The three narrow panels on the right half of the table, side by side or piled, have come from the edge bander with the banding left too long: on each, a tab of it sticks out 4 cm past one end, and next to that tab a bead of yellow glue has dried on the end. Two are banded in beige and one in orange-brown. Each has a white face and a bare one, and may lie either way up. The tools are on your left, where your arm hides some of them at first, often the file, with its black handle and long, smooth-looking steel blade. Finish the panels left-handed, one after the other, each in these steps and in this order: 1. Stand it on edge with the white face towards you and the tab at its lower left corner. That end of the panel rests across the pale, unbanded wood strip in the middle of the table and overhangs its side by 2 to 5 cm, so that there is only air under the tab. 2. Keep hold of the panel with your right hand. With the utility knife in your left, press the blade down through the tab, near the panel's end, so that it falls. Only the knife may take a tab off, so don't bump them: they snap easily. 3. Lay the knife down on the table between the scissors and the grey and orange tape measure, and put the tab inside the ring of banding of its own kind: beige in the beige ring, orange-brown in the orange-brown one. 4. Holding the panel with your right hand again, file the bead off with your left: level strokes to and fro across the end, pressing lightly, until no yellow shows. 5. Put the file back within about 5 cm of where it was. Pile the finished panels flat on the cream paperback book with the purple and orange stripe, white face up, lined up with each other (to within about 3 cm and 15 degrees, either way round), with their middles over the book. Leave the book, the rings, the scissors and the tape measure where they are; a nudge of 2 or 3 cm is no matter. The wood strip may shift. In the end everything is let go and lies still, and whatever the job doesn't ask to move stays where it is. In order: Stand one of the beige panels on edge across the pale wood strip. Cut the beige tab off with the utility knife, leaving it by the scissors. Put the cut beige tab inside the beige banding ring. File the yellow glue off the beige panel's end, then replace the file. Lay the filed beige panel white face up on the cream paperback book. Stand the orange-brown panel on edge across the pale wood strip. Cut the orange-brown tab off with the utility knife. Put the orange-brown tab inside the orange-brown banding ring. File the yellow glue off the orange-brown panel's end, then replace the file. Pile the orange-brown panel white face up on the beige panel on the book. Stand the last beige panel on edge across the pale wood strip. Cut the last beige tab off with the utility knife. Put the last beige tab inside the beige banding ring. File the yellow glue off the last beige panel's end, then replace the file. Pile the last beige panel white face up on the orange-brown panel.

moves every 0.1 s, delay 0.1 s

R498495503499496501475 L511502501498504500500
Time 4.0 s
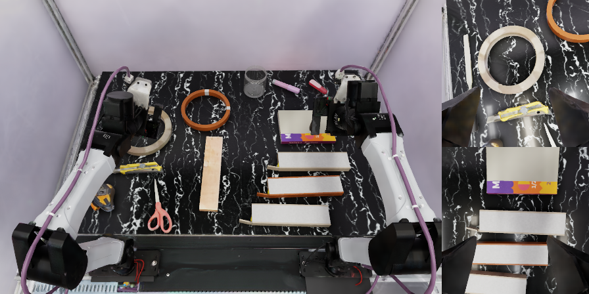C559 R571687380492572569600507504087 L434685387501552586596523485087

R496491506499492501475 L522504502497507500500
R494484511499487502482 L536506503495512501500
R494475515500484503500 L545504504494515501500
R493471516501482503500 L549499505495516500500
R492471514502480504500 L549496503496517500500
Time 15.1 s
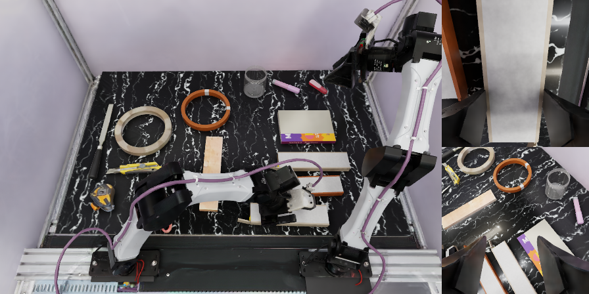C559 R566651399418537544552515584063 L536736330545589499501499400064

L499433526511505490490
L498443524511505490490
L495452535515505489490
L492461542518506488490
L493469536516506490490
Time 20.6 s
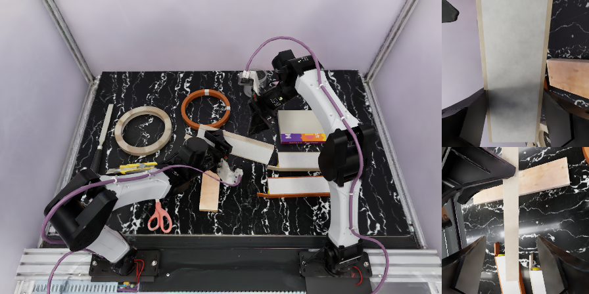C559 R515694383423562485516541590063 L494708380561543567479590461064

R500502499 L500503499
R500502499 L500503499
R500502500 L500502499
R500502500 L500502499
R500502500
R500502501
R500502501
R498510497501500501500
R497519494501501502500
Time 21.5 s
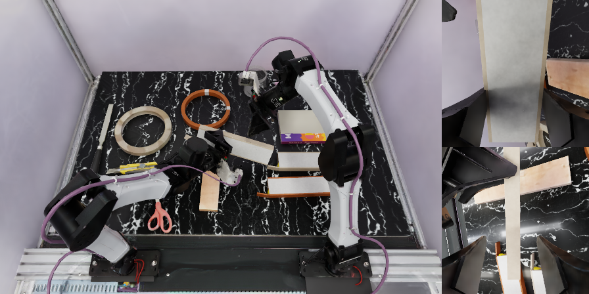C559 R515695382424562484516542589063 L494708380561543567479590461064

R494526491502501503500
R490520495507501505500
R487512501510501506500
R488504506511501506500
R488501508510501506500
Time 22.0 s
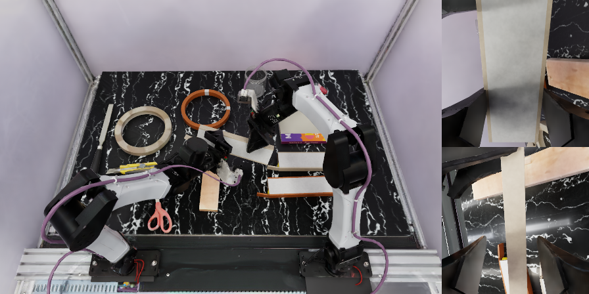C559 R514707375424563482517546587063 L494708380561543567479590461064

R489501508508500505500
R490501506506500505500
R490500505506500504500
R491501504505500504500
R491500503505500504500
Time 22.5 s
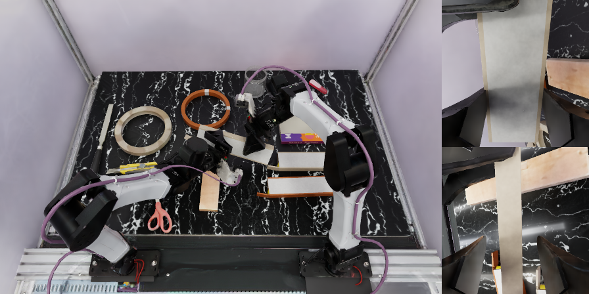C559 R512711376423562484517543588063 L494708380561543567479590461064

R491498503505500504500
R492496504505500504500
R494493504505500503500
R495492505505500503500
R496492504505500503500
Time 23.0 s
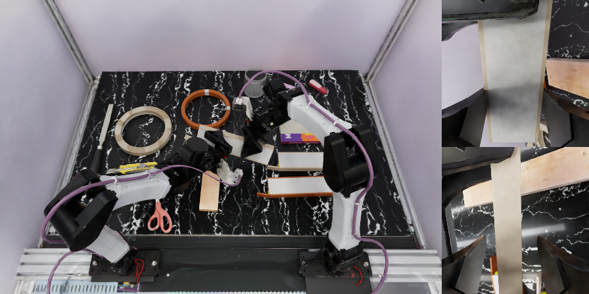C559 R510713375423562485517543589063 L494708380561543567479590461064

R497492504504500503500
R497492504504500503500
R498492504504500503500
R498494503503500502500
R499497501
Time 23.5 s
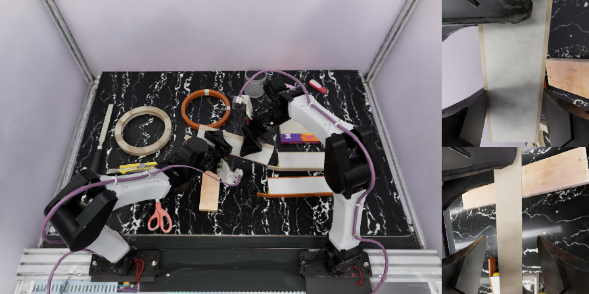C559 R509711376422561487516540590063 L494708380561543567479590461064

R499500500500500501460
R500501499499500501460
R500501499499500500460
R500500499499500500475
R500500500499500500478
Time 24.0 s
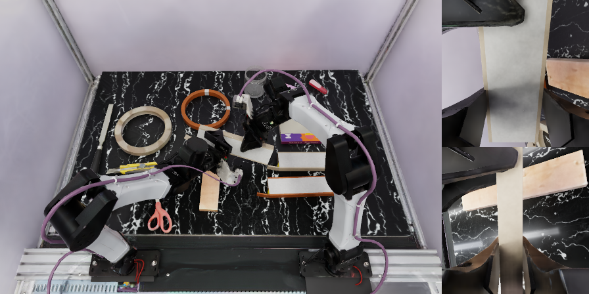C559 R509711376421560488516540590023 L494708380561543567479590461064

R500500500499499500478
R500500500500499500479
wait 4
L500501500499500500523
L500501500499500500523
L500501500499500500522
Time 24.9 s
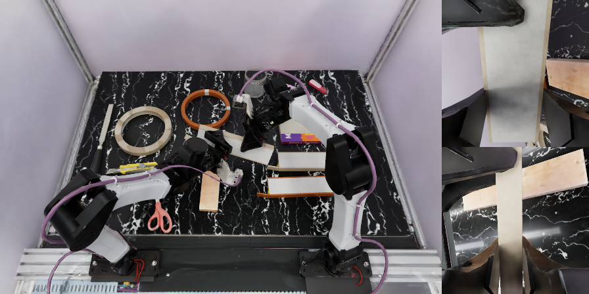C559 R509711376421561487516540590022 L494708380561543567479590461074

R498500502 L499503499
R498500503 L499504499
R498500504 L499504499
R498500503 L499504499
R498500503 L498503497
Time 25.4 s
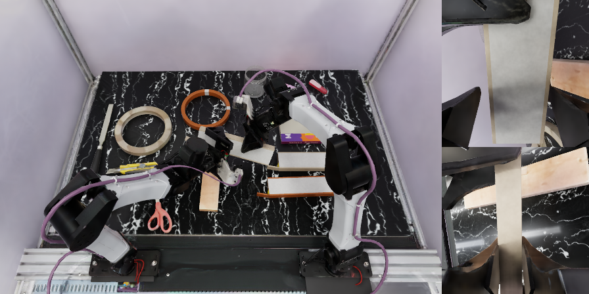C559 R510711375422561486516540590022 L494707380561542567480590462086

R498499502 L497502495
R498499502 L489495484
R498499501 L482488473
L480486471
R497500495504498499490 L475484471
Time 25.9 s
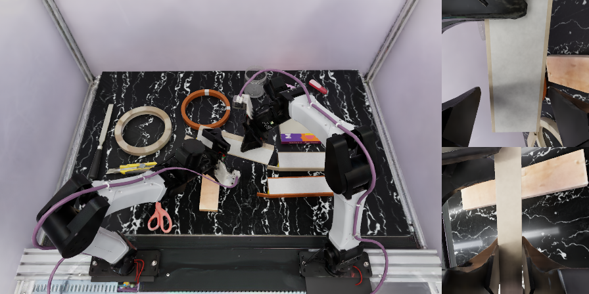C559 R509711376422561487516539591022 L491705377561542567480590462086

R495501491508497497490 L471489474498499503500
R494501489511496496490 L466496474496499505500
R496503486514495494490 L461494481496499505500
R499501487518495494490 L458494488496499505500
R500500490521495494490 L454497494495500506500
